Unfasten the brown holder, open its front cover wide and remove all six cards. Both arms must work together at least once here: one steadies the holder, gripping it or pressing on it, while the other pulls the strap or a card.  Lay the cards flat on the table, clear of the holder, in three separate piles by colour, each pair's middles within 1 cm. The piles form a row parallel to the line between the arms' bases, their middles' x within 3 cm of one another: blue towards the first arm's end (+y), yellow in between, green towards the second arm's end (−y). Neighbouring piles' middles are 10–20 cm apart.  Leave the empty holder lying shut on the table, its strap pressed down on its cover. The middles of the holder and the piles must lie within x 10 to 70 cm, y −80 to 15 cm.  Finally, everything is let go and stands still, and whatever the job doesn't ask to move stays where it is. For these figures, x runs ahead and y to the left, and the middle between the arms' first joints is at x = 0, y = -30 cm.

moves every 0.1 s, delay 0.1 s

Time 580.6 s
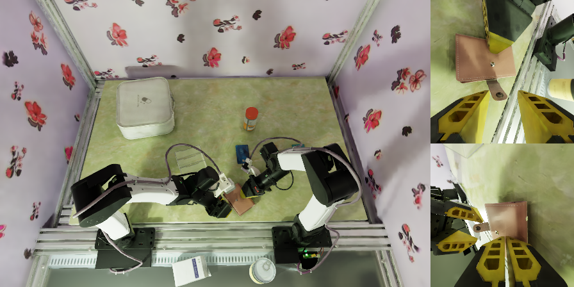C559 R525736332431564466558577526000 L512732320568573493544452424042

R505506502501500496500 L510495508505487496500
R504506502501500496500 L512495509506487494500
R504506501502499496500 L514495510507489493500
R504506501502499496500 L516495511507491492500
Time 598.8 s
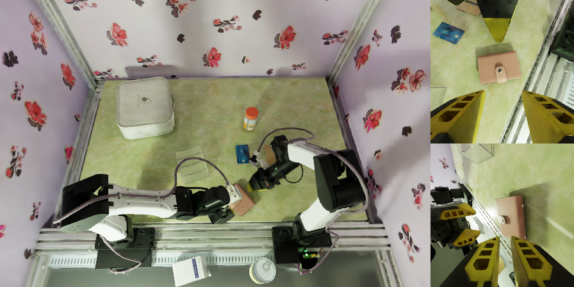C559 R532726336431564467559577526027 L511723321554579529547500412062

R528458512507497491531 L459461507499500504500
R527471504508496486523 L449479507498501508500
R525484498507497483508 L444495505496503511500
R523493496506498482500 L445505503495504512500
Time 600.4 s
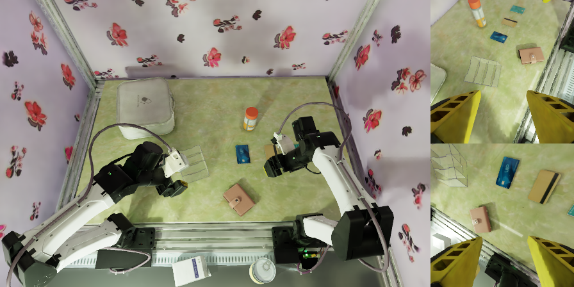C559 R553708349465593513586527543069 L472698337555575535550504413069

R518500519515511487500 L495517487493502504500
R518498518516511488500 L497512491495501503500
R515496517514509490500 L499505495
R513497518513509491500 L500502498
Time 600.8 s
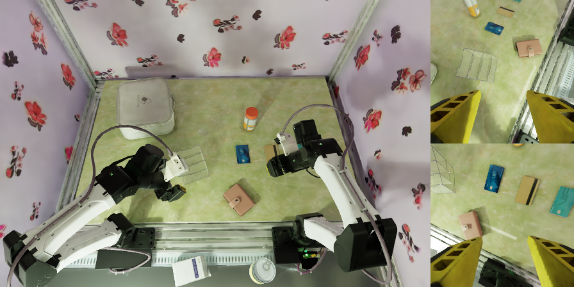C559 R557707351474593526591515538069 L471702334553579530548500412069

R512498517512509492500
R513497517513509492500
R513495517514509492500
R513494518514509492500
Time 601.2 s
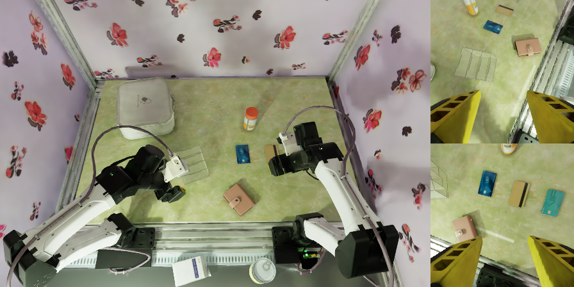C559 R559708352479592532593509534069 L471702333553580529548500412069

R510495516512508494500
R508495515510506495500
R506496513508505496500
R505496512507504496500
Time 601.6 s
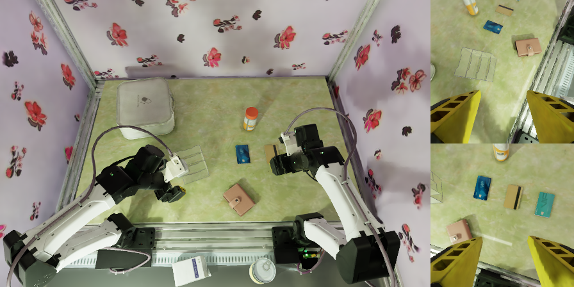C559 R561707354483591538595505531069 L471702333553580529548500412069

R505496512507504496500
R505496511507504496500
R505497510506504497500
R504497507504503497500
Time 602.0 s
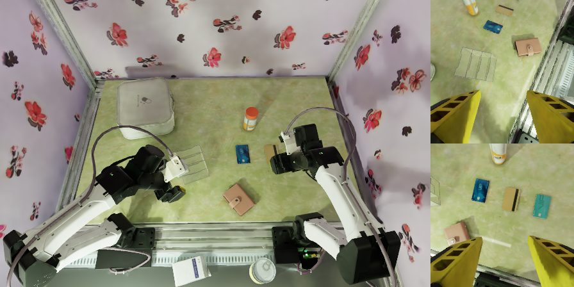C559 R561707355486590541596502529069 L471702333553580529548500412069

R502498505502502498500
R501499502
hold
hold
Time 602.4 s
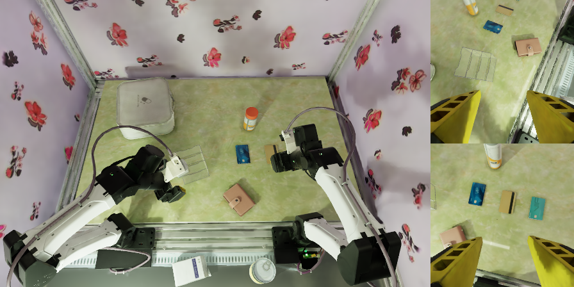C559 R562706357488589544596499528069 L471702333553580529548500412069

hold
hold
hold
hold
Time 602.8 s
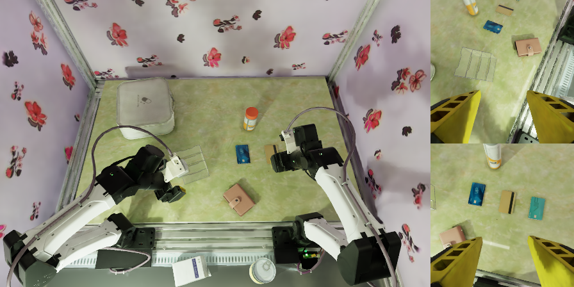C559 R562706357488589544596499527069 L471702333553580529548500412069

hold
hold
hold
hold
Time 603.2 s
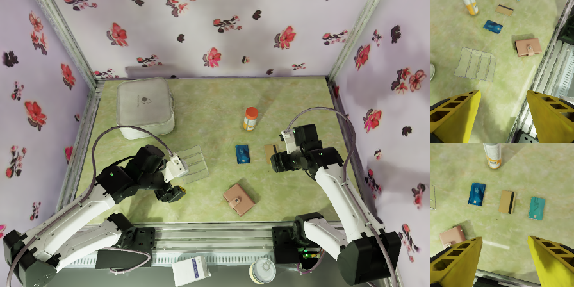C559 R562706357488589544596499527069 L471702333553580529548500412069

hold
hold
hold
hold
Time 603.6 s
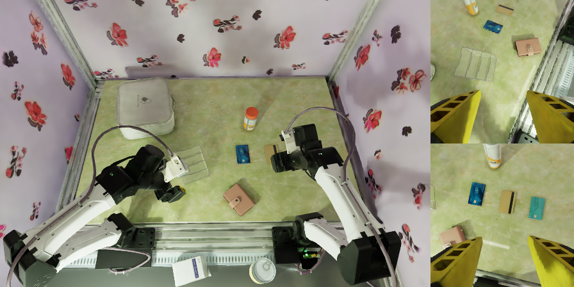C559 R562706357488589544596499527069 L471702333553580529548500412069

done
